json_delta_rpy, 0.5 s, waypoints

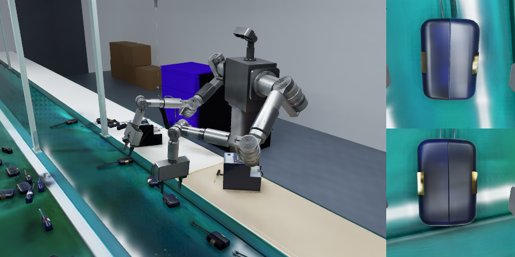R 683 -180 64, 35 -4 -94, 12 -99 9, 80. L 567 332 68, 2 -18 -98, -99 -12 0, 80. Camera 946 1677 876, -32 -88 -34, -94 34 0

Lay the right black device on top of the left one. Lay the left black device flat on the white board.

{"right": {"position": {"x": 9.2, "y": -2.2, "z": -55.6}, "rotation": {"roll": 0.0, "pitch": 0.0, "yaw": 0.5}, "grip": 0.92}, "left": {"position": {"x": -1.4, "y": 11.4, "z": -61.2}, "rotation": {"roll": 0.0, "pitch": 0.0, "yaw": -0.5}, "grip": 0.93}}
